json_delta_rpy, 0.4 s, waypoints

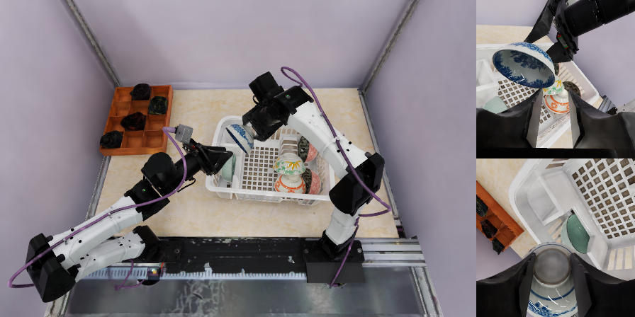R 346 -42 246, 44 20 -88, -64 -61 -46, 48. L 233 41 296, 69 -73 2, -63 -58 52, 34. Camera -154 -17 947, 48 3 -87, 0 -100 -3

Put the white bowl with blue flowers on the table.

{"right": {"position": {"x": -4.6, "y": 15.9, "z": 33.4}, "rotation": {"roll": 6.5, "pitch": -2.6, "yaw": -4.3}, "grip": 0.05}, "left": {"position": {"x": 0.0, "y": 0.0, "z": 0.1}, "grip": 0.39}}
